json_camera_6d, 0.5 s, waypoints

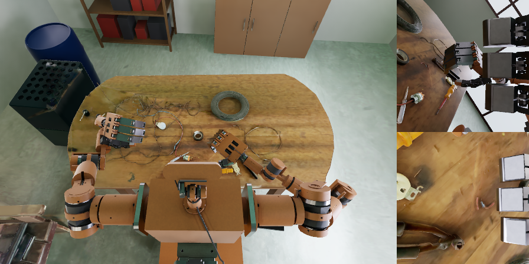R 124 141 1321, 8 53 84, -7 85 -53, 54, tips -135 -49 134, -155 -112 131, -131 -139 129, -108 -165 116. L -310 44 1173, 65 28 71, 71 -56 -43, 35, tips -135 63 125, -133 105 123, -108 131 123, -81 152 113. Camera 1283, -3 -53 -85
{"right": {"position": [0.124, 0.141, 1.321], "rotation": [0.994, 0.021, -0.104, -0.073, 0.848, -0.525], "gripper": 0.054, "thumb": [-0.135, -0.049, 0.134], "index": [-0.155, -0.112, 0.131], "middle": [-0.131, -0.139, 0.129], "ring": [-0.108, -0.165, 0.116]}, "left": {"position": [-0.310, 0.044, 1.173], "rotation": [-0.275, -0.784, 0.557, 0.711, -0.556, -0.431], "gripper": 0.035, "thumb": [-0.135, 0.063, 0.125], "index": [-0.133, 0.105, 0.123], "middle": [-0.108, 0.131, 0.123], "ring": [-0.081, 0.152, 0.113]}}

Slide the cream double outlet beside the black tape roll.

{"right": {"position": [0.153, 0.146, 1.320], "rotation": [0.996, -0.029, -0.085, -0.020, 0.850, -0.527], "gripper": 0.053, "thumb": [-0.135, -0.050, 0.133], "index": [-0.155, -0.112, 0.131], "middle": [-0.131, -0.140, 0.129], "ring": [-0.109, -0.166, 0.116]}, "left": {"position": [-0.310, 0.044, 1.173], "rotation": [-0.275, -0.784, 0.557, 0.711, -0.556, -0.431], "gripper": 0.034, "thumb": [-0.135, 0.064, 0.124], "index": [-0.133, 0.105, 0.122], "middle": [-0.108, 0.131, 0.123], "ring": [-0.081, 0.152, 0.113]}}
